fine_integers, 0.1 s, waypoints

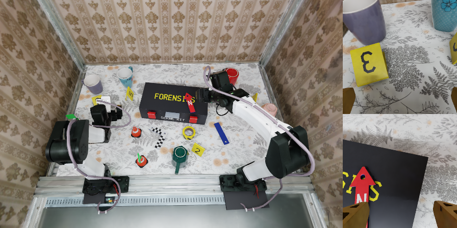R 374 -160 173, 64 19 -74, 16 -98 -11, 62. L 377 342 64, 88 17 -44, 13 -98 -12, 93. Camera -159 8 901, 51 0 -86, -1 -100 -1
37407,-15998,17339,-27849,-1620,-10483,6220,37686,34216,6369,-25328,-720,-15513,9300

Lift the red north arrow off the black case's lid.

35824,-12871,16977,-29082,-1566,-8405,6236,37687,34216,6371,-25327,-721,-15514,9300
